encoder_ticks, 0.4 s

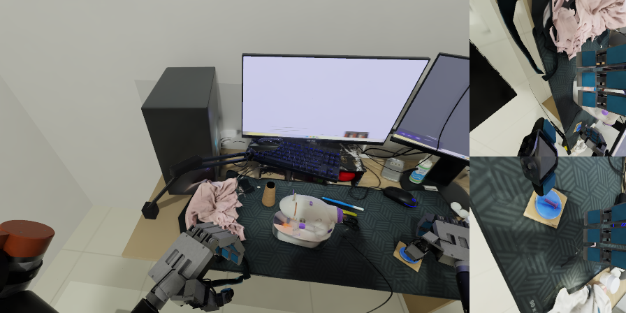R joints 100 -48 24 88 -62 -80 -62, 462 -570 55, 2 -5 -100, -49 87 -5, 70, tips -100 -54 143, -120 -141 145, -92 -156 141, -65 -174 139. L joints -129 -91 23 102 64 -80 67, 344 24 155, 0 -42 -91, 99 -10 5, 52, tips -101 61 138, -107 128 140, -78 141 138, -49 152 132. Torso joints 525. Base. Camera 128 1 743, 75 1 -66, 0 -100 -1
3189,1500,2316,3050,1342,1140,1340,70,-100,-54,143,-120,-141,145,-92,-156,141,-65,-174,139,584,1010,2305,3213,2780,1137,2813,52,-101,61,138,-107,128,140,-78,141,138,-49,152,132,525,0,0,2048

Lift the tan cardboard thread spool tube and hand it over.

3188,1502,2319,3053,1337,1150,1339,74,-100,-54,142,-119,-140,144,-91,-156,141,-65,-173,139,581,1009,2308,3212,2778,1133,2812,55,-101,61,138,-107,128,140,-78,140,137,-49,152,132,525,0,0,2048
